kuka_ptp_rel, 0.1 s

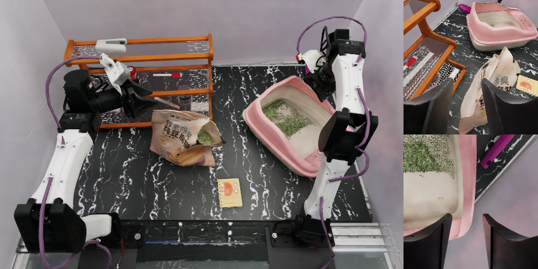R joints -11 124 128 -77 1 -50, 448 -422 177, 29 -9 -95, 61 -75 26, 45. L joints 1 72 64 -6 63 10, 331 163 314, 45 -89 -11, -89 -46 4, 41. Camera -166 10 934, 51 1 -86, 0 -100 -1

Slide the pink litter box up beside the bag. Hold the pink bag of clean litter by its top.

R: PTP_REL {A1 0.01, A2 0.00, A3 0.07, A4 -0.10, A5 -0.01, A6 0.03}
L: PTP_REL {A1 -0.12, A2 0.81, A3 -0.23, A4 1.42, A5 2.38, A6 0.59}
L: GRIP(40.9)
